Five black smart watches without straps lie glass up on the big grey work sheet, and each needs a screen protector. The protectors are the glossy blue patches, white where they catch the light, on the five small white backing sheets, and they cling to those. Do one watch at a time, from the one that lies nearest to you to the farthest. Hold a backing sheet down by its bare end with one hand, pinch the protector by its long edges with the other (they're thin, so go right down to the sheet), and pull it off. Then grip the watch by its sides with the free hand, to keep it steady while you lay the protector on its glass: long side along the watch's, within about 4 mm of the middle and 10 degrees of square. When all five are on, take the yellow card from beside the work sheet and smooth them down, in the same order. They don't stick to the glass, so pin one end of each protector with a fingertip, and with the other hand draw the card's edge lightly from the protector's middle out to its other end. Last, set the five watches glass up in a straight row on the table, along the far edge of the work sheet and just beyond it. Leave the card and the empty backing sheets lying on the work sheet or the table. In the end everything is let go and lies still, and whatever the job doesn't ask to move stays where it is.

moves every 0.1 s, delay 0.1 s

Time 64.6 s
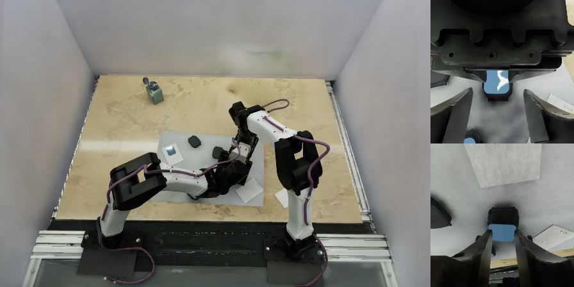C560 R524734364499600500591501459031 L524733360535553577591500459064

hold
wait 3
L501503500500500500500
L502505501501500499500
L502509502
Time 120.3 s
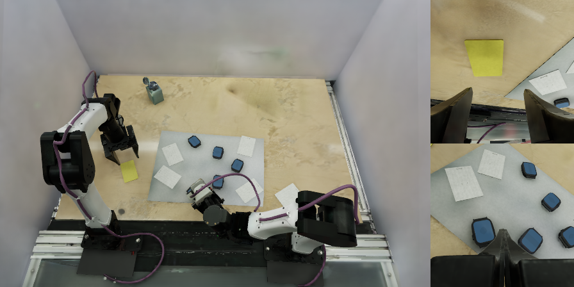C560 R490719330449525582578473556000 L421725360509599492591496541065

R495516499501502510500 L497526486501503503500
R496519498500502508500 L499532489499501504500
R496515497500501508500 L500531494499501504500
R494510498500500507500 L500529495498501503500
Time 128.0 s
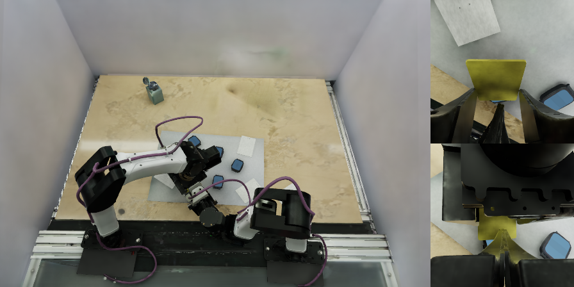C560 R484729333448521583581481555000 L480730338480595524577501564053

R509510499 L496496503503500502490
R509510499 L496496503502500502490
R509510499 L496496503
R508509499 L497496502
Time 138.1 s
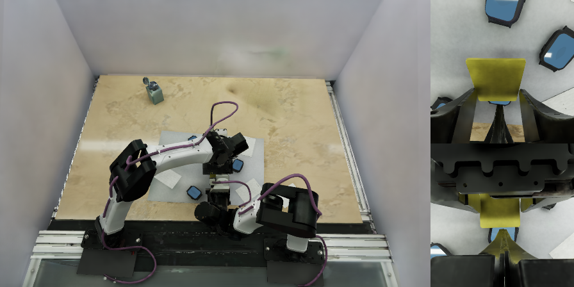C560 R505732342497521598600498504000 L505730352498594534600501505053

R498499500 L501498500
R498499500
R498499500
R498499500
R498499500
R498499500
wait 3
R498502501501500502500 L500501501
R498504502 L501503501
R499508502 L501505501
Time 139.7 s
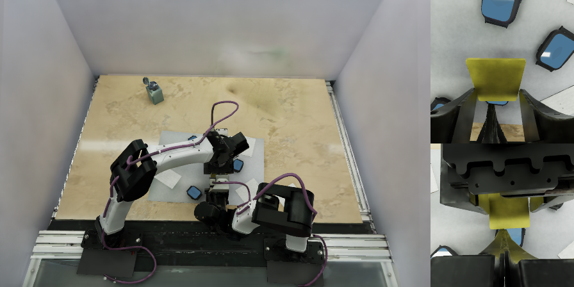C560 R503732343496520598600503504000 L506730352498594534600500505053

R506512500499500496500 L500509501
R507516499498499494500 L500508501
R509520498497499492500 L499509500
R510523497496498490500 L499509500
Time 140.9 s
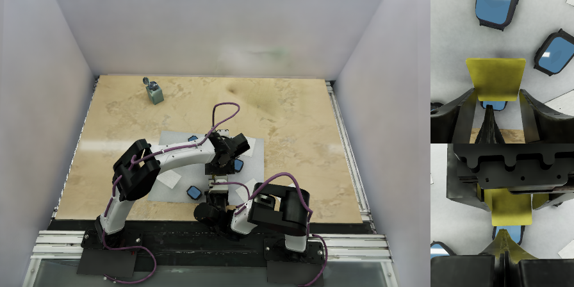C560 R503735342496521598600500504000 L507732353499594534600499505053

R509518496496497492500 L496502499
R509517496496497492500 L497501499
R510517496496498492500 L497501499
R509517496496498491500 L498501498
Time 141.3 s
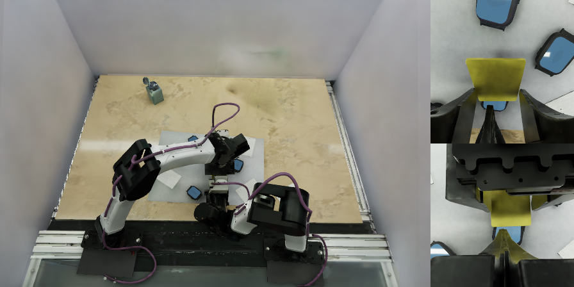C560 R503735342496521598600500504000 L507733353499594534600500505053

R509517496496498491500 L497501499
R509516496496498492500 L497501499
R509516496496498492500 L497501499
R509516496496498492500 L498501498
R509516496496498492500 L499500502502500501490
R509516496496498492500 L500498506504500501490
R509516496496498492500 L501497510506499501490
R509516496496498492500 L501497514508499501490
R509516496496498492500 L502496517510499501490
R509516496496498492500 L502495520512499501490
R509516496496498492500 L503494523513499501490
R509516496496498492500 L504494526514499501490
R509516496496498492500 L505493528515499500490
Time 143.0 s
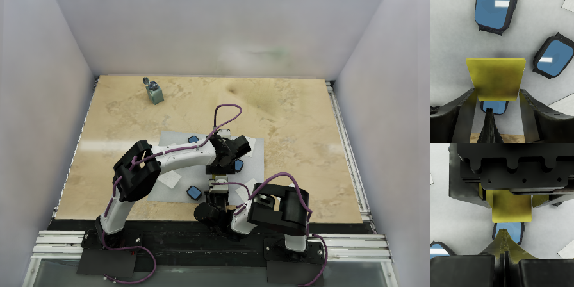C560 R503735342496521598600500504000 L507732355498592540600501503053

R508516496496498492500 L511477534517497496490
R509516496496498492500 L514468530515498494490
R508516496496498492500 L517460529514499492490
R503501501500501499500 L512457524511499494490
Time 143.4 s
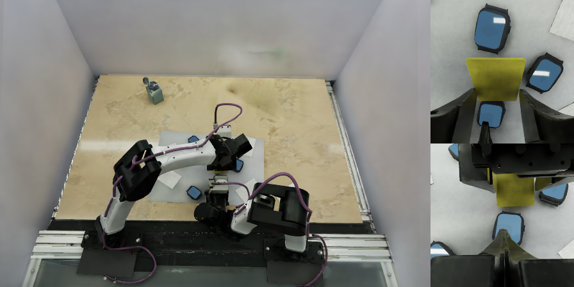C560 R503735342496521598600500504000 L509731360498587549600499505053

R498486506504505506500 L506455521509499496490
R495472509508507513500 L505455520506501497490
R492459512510510519500 L505457519504503498490
R494462512509509516500 L509461522502506498490
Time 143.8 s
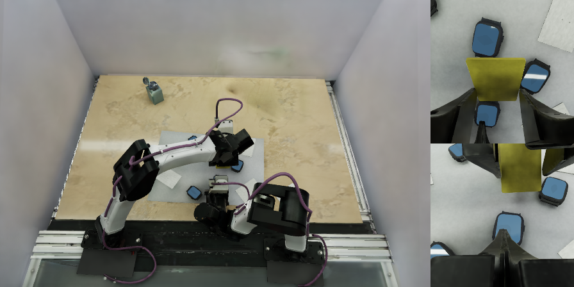C560 R503735343496520598600501504000 L510725363500586552600498504053

R497469511507508511500 L512469523500508498490
R509477515502508504500 L515481519497510500490
R519482519498508497500 L517491515495512501490
R535474532495512493500 L518495510493514502490
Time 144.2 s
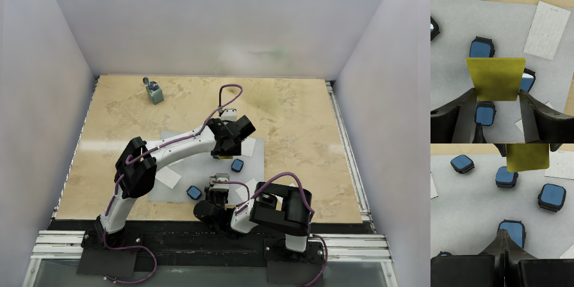C560 R504731345500519598600503500000 L513719369504586551600496499053

R543467542494514492500 L519492507493515502490
R541466544496515497500 L520489507493515501490
R535470541499514500500 L520487506494515501490
R522489525502510503500 L522487504496513499490
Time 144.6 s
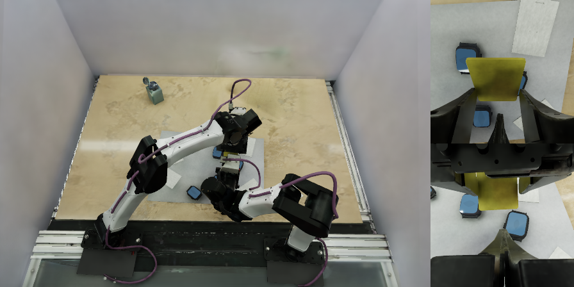C560 R518724357518523596598496483000 L519720371507590543599498487053

R514503513504507504500 L525487501498511497490
R504511504505504505500 L522490499501507496490
R500517500505503504500 L520493497503504495490
R499513499505502504500 L512502496504502497490
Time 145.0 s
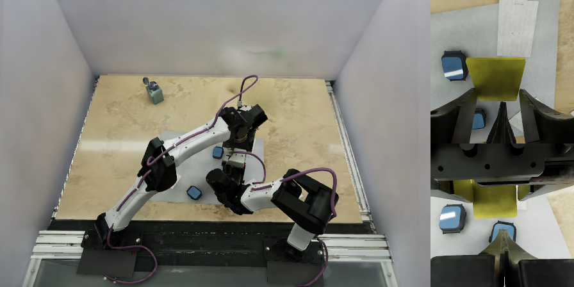C560 R523728361524525594597494477000 L524720372511591539598497479053

R498506501506503506500 L510510496504501499490
R498499502507503506500 L507515497503500500490
R498495503507503507500 L508510502505499499490
R499494502507503506500 L509504506505498498490
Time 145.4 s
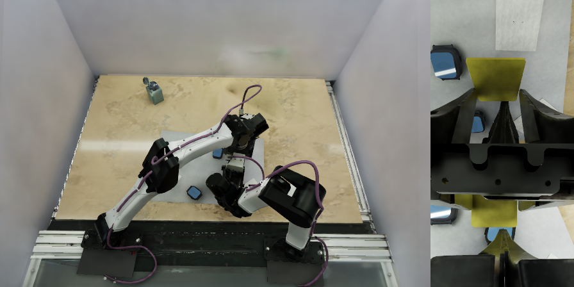C560 R524734360524525594597492477000 L524727369508593537597501477053

R499492502506503505500 L508503506505498498490
R499491502506503505500 L509498506505499497490
R499491502506503505500 L508498506505499498490
R499490502506503505500 L507497505504499498490
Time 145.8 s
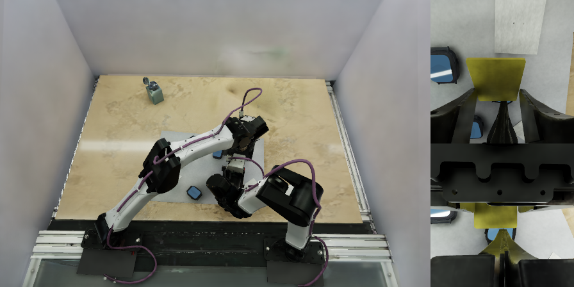C560 R524735360524525594597493477000 L524730369507592537598501478053

R499491502505503504500 L508495505505499498490
R500491502505504504500 L508495505504499498490
R500492502505503504500 L508495505504499498490
R500493502504503503500 L507495505504499498490
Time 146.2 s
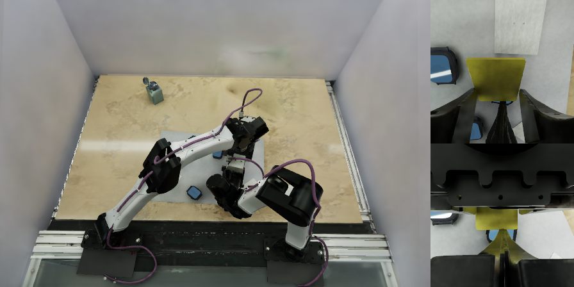C560 R523734360524524594597495477000 L524730369507592538598501478053

R500495502503502503500 L507494505504499498490
R501498500 L507493505504500498490
L507493505503500498490
L506494505503500498490
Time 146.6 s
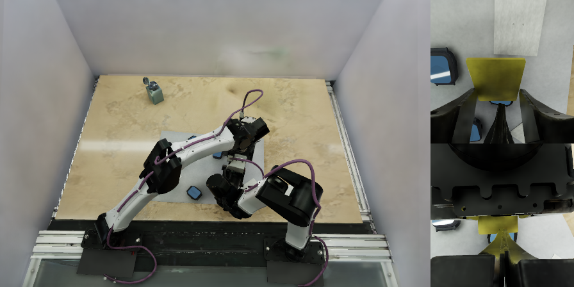C560 R523732361526521594597498474000 L525731369507592539598502478053

L504495504502500498490
L501496502
L500497500
L500498500
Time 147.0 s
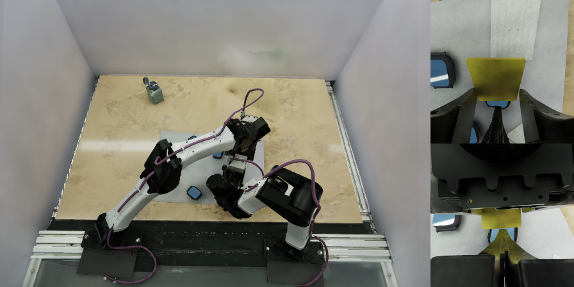C560 R523732361526521594597499474000 L526730370508591541598501478053

L499498500
L499498500
L499498500
L499498500
L499498499
L499498499
L499498499
L499498499
L499498499
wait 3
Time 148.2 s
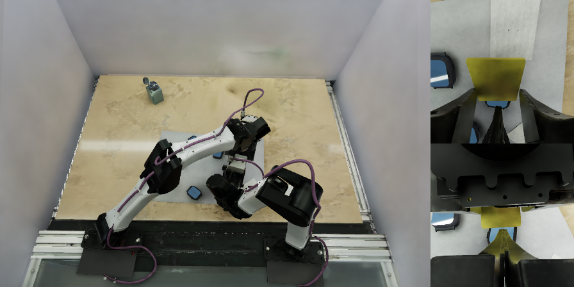C560 R524732361526521594597498474000 L526730370508591541598501478053

hold
hold
L500498500
L500497500
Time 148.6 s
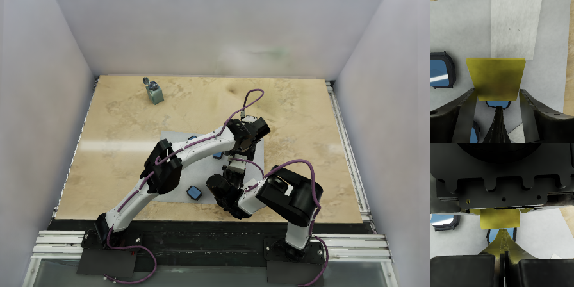C560 R524732361526521594597498474000 L526730370508591541598501478053

L500497500
R498501502501500501500 L501498500
R496502503501499502500 L502500501
R496506502 L502504500
R497509502 L502506500
R498511502 L502507500500499500490
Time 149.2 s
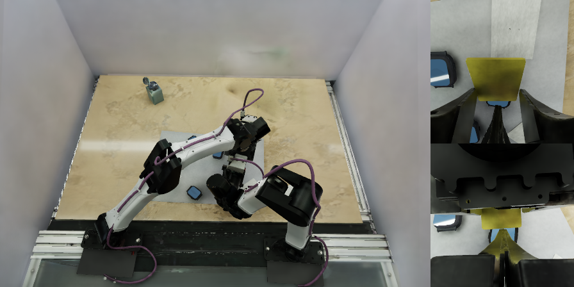C560 R523732361525521594597499474000 L526730370508591541598501478053

R498510502 L502508500
R498506502 L502507500
R498504502 L502508500
R500508500498499498500 L502508500
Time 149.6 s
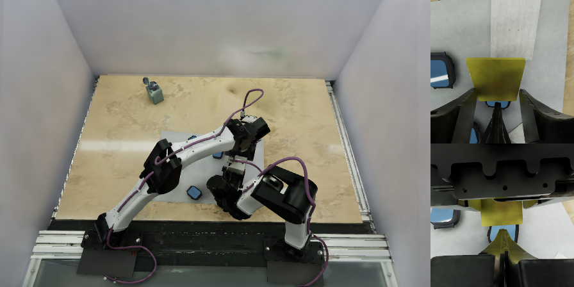C560 R523735361525521595597500474000 L526730370508591541598501478053

R501512499496498496500 L501508500
R502517497494497495500 L501509499
R503520495493497493500 L501509499
R504519495493497493500 L501508499
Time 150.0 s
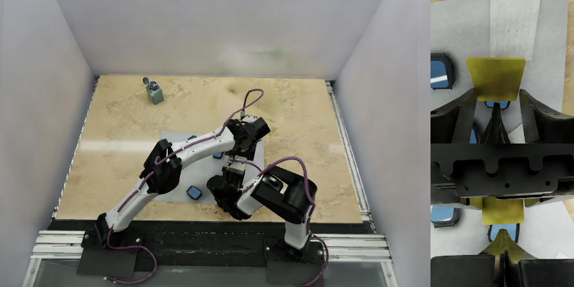C560 R523735361524521595597499475000 L526730370509591541598500478053

R504519496494497493500 L501507499
R504519496494497493500 L500507499
R504519496494497494500 L500506499
R504518496494497493500 L500506499
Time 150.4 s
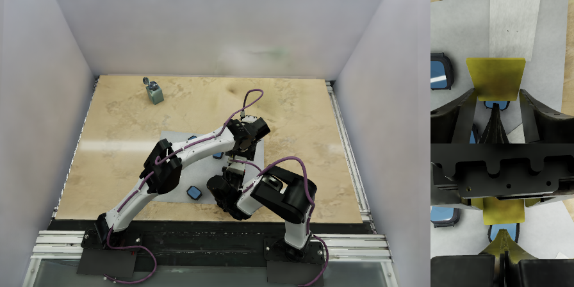C560 R523735361524521595597499475000 L527731370509591541598500479053

R503518496493497493500 L499506499
R504518496493497493500 L499506500
R504518496494497493500 L499506500
R504518496494497493500 L498506500
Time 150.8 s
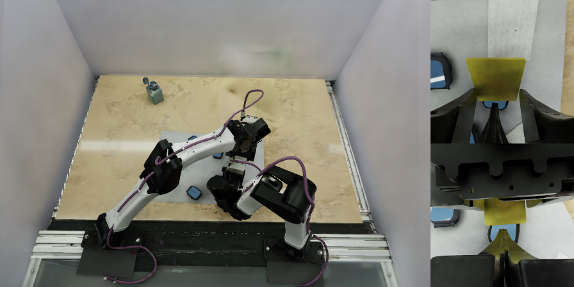C560 R523735361525521595597500475000 L527731370509591541598500479053

R504518495494497493500 L499504501
R504518495493497494500
R504518495493497494500
R504518496493497494500
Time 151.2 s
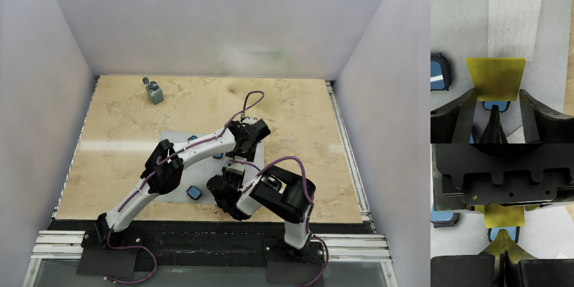C560 R523735361525521595597499475000 L527732370508591541598501479053

R504518496493497494500
R504518495493497494500 L501499504501500500490
R504518495493497494500 L503499508503500499490
R504518495493497494500 L505498511505500499490
R504518496493497494500 L506497514507500498490
R504518495493497494500 L508496517508500498490
R504518495493497494500 L509496520509500497490
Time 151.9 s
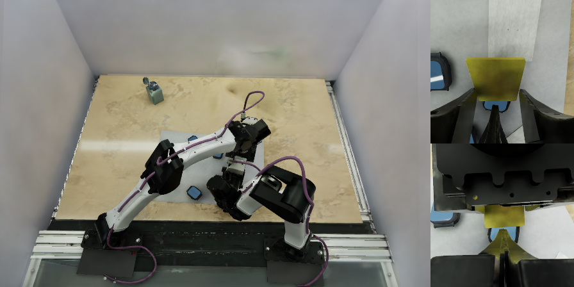C560 R523735361525521595597499475000 L527732370508591541598501479053

R504518495493497493500 L511495522510499496490
R504518495493497493500 L513494524511499495490
R504518496493497494500 L514493526512499494490
R504518496493497494500 L515492529514498494490
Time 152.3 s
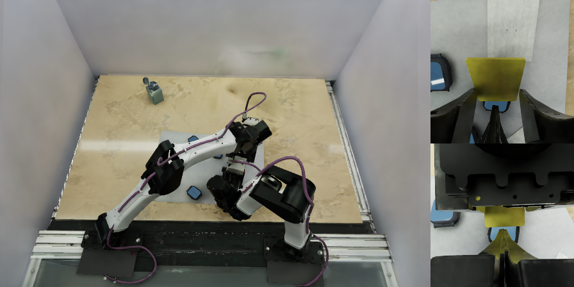C560 R523735361525521595597499475000 L527732370507590543597503477053

R504518496493497494500 L517490532515498493490
R503518495493497494500 L514489529513498494490
R504518495493497494500 L515481528513498492490
R504518495493497494500 L518472530514498490490
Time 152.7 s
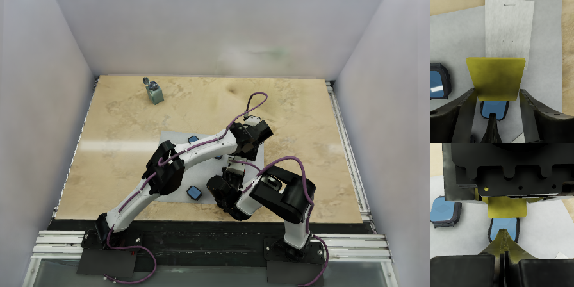C560 R523735361525521595597499475000 L529732372508587548597503477053

R504518496493497494500 L521460534516497487490
R504517495493497494500 L525449537518497484490
R499501502499500500500 L514453528512498489490
R493485508506503506500 L498465515505499497490
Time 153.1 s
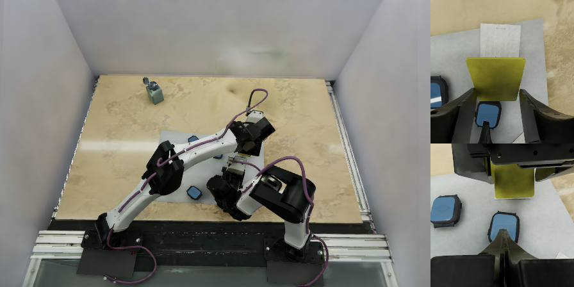C560 R523735361525521595597499475000 L533726378514581557598498478053

R492471512510506511500 L493468511501501499490
R489457516515508516500 L491470510499502500490
R487458517514506515500 L489476515497500499490
R487462516511503512500 L488484517495499497490
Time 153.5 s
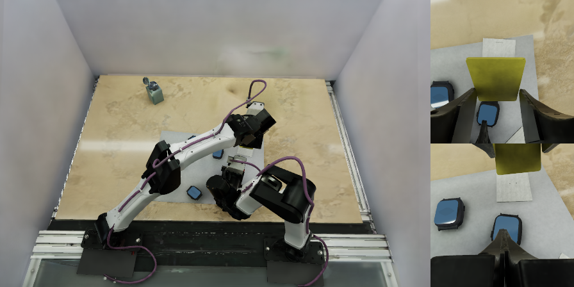C560 R522733362525519595597503474000 L533717381516579559598496479053

R480471517505493504500 L476492513490497499490
R470476519500484497500 L465496508486495500490
R456476526496473492500 L461495504484494500490
R447473532493467489500 L461494502484494499490
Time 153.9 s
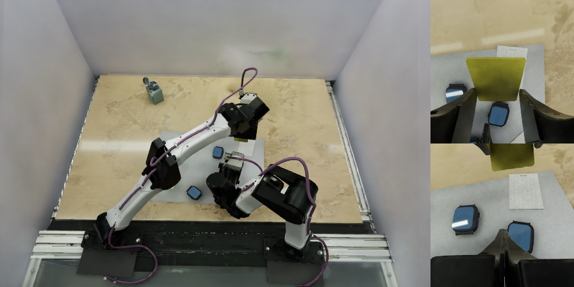C560 R517730364517519597598503482000 L526715386512583555599496484053

R449468536496470492500 L461497498483493499490
R455466536499475495500 L462498496483493499490
R470478525503484500500 L465495495486493497490
R482488516505491504500 L468492495489493496490
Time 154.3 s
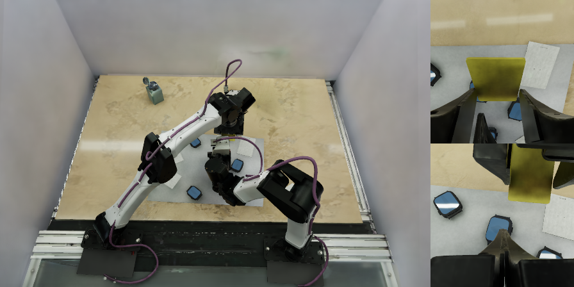C560 R505725373494525597600495507000 L514718388505590543600497494053

R491501507506497506500 L477493492493495495490
R495508504506500507500 L489486493498496493490
R499511502505502506500 L500487494502497493490
R499507502505502505500 L504492496504498494490
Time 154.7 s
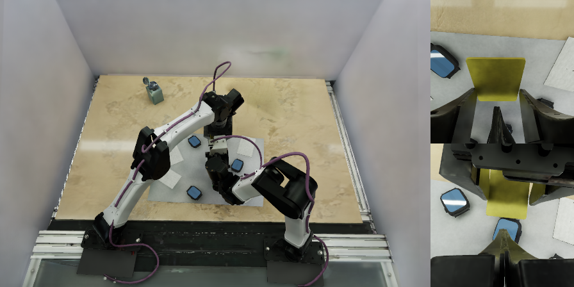C560 R503730373490526596599495512000 L504724386499594533600501500053

R498498505505502507500 L505501496503498496490
R498494506506503507500 L505508495502499498490
R498492505505503506500 L506501498502499498490
R498492505505502506500 L505497500503500498490
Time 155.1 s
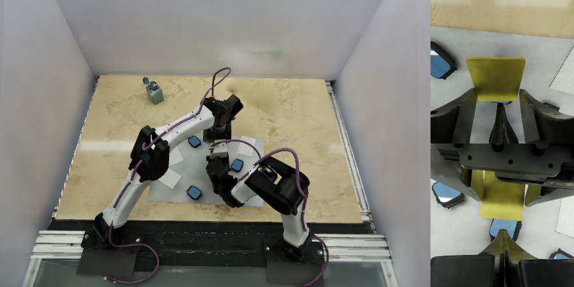C560 R504734373490526596599494512000 L504730384498595532600502502053

R499491505505503506500 L503495501502499498490
R499490505505503506500 L502497500
R498489505505502506500 L501497499
R498489505505502505500 L501498498
